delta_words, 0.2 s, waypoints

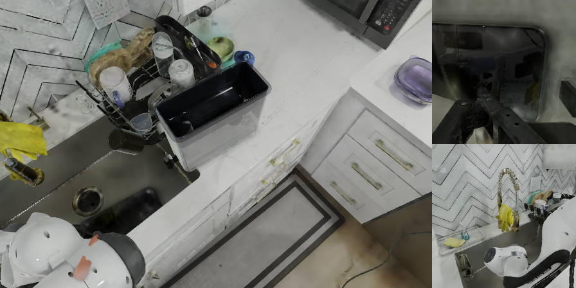R -471 1079 171, 40 89 23, -76 46 -46, 69. Camera 1118, 0 89 45, 100 0 0

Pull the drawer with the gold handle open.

R right 2 up 7 away 2 tipaway 1 tipright 1 open 1
